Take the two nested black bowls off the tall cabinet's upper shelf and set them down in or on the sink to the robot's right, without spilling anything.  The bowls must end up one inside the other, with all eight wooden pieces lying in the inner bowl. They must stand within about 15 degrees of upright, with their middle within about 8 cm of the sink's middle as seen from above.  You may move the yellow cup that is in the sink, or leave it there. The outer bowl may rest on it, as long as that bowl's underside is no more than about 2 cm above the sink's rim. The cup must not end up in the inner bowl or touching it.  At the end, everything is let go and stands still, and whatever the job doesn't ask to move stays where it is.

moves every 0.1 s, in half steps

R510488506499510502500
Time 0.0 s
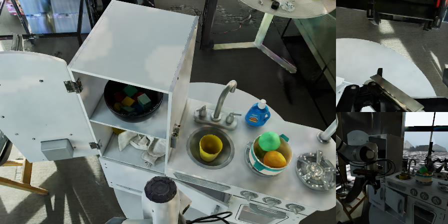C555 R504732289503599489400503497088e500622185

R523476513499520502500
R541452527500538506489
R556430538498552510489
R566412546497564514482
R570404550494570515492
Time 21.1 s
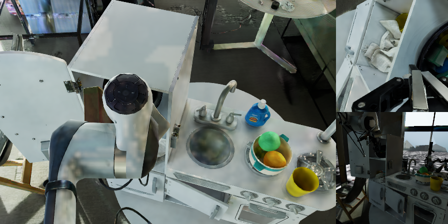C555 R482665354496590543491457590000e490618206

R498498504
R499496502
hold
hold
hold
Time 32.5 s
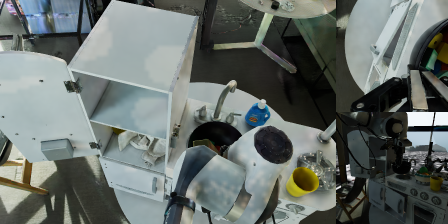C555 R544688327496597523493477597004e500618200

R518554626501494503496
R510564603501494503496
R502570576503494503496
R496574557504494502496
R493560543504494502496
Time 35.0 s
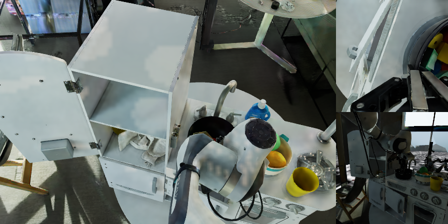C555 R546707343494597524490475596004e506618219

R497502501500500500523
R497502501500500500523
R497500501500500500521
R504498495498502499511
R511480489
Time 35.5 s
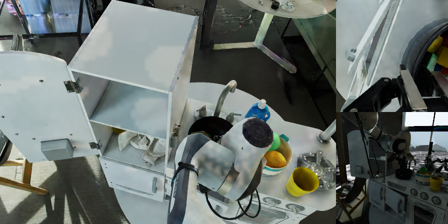C555 R544708344494597524490475596026e506618219

R510462485
R511436479
R511414468
R508400447
R507392434
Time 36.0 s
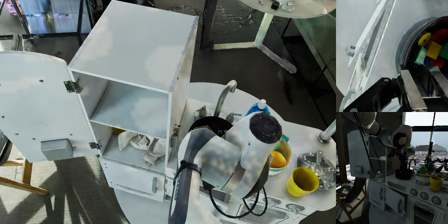C555 R545698343493596526490473596026e505618215

R507404425
R507418425494502498500
R507440434493502497540
R505458444493502497540
R507476457493502497540
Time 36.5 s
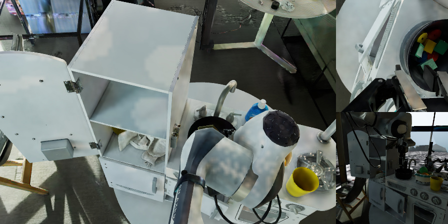C555 R545685335493596527490472596044e503617207

R507488466493502497540
R508494471493502497539
R509498471493502497530
R509498471493502497520
R509498471493502497510
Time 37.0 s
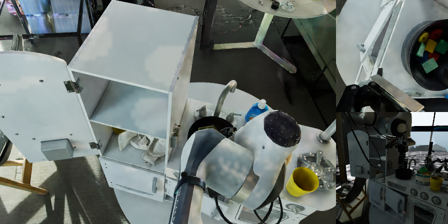C555 R546685334493596526490473596088e502618206

R505496476493502497500
R502494484
R499494491
R499496497
hold
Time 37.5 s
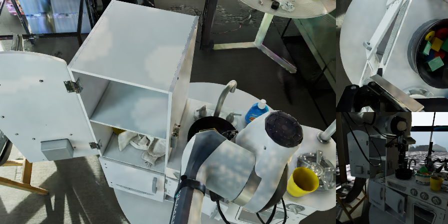C555 R546684331494597524490476596088e502618205

R498502504
R498502504
R498502504
R498502504
R500502504
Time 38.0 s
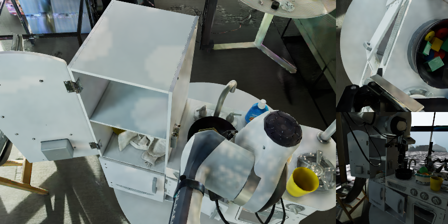C555 R546684331495597524490476597088e502618205

hold
R503502503
R503502503
hold
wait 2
R501498503
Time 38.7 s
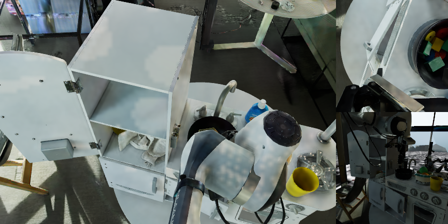C555 R546684331495597523491476597088e502618205

R501498503
hold
hold
hold
hold
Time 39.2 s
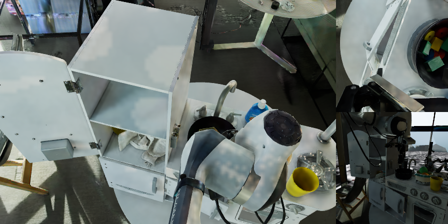C555 R546684331495597523491476597088e502618205

hold
hold
hold
hold
hold
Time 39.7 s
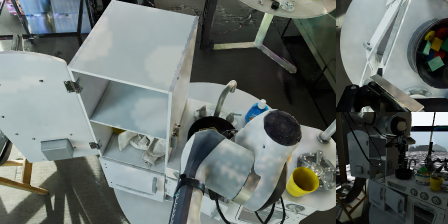C555 R546684331495597523491476597088e502618205

done
